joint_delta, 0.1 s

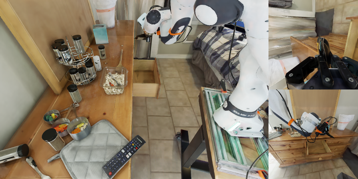R joints 21 40 -68 -119 -51 177 11, 530 -491 124, 18 -80 -58, -12 56 -82, 17. Camera 387 509 507, 17 -71 -69, -97 -24 0

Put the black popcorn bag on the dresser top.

R421556560611522485490499
